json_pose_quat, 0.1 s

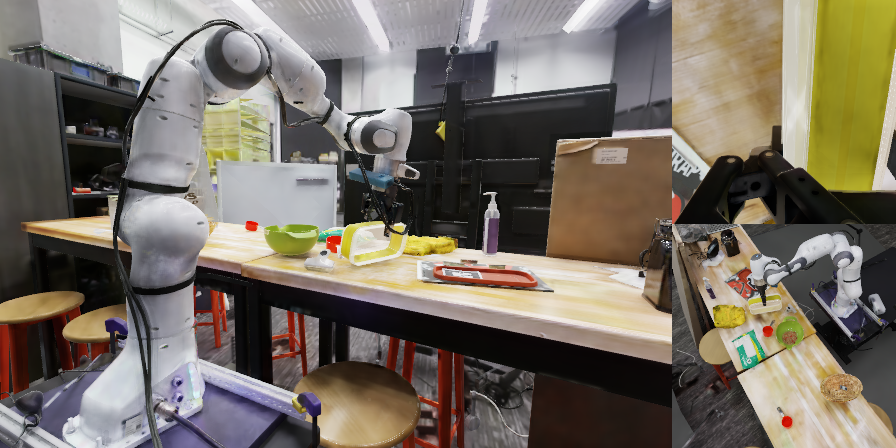R 550 -230 93, 6 18 -98, 36 91 19, 71. Camera -387 -553 239, 89 44 -13, 44 -90 1
{"arm": {"position": [0.550, -0.230, 0.093], "rotation": [0.011, 0.184, 0.978, 0.096], "gripper": 0.071}}

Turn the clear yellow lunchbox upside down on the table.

{"arm": {"position": [0.548, -0.239, 0.098], "rotation": [0.043, 0.181, 0.952, 0.244], "gripper": 0.031}}
